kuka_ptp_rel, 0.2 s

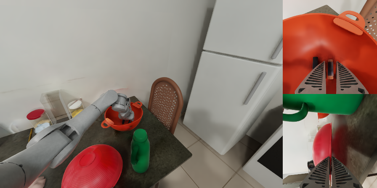R joints -104 -1 -14 -115 59 -32 22, 234 148 68, 61 77 -19, -12 -15 -98, 3. L joints 7 19 39 -70 -77 59 44, 694 116 35, 49 -6 -87, -10 -99 1, 32. Base. Camera 48 24 679, 85 0 -53, 0 -100 0

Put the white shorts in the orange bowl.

R: GRIP(0.0)
L: PTP_REL {A1 0.78, A2 0.39, A3 -1.58, A4 -2.64, A5 -1.42, A6 1.43, A7 2.74}
L: GRIP(33.4)
